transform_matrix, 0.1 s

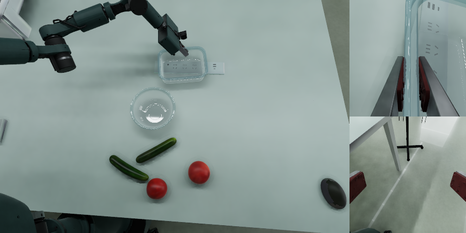R 319 -413 106, 78 1 -62, -1 -100 -2, 86. L 651 441 44, 44 -42 -80, -35 -90 28, 9. Camera 427 -43 762, 9 32 -94, 91 -42 -6
right matrix: 0.623 -0.010 0.782 0.319 -0.025 -1.000 0.007 -0.413 0.782 -0.024 -0.623 0.106; gripper: 0.086
left matrix: 0.829 -0.346 0.440 0.651 -0.154 -0.896 -0.416 0.441 0.538 0.277 -0.796 0.044; gripper: 0.009

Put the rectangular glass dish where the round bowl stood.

right matrix: 0.622 -0.010 0.783 0.319 -0.025 -1.000 0.006 -0.413 0.782 -0.023 -0.622 0.106
left matrix: 0.824 -0.343 0.450 0.653 -0.144 -0.896 -0.420 0.441 0.548 0.282 -0.788 0.057; gripper: 0.000
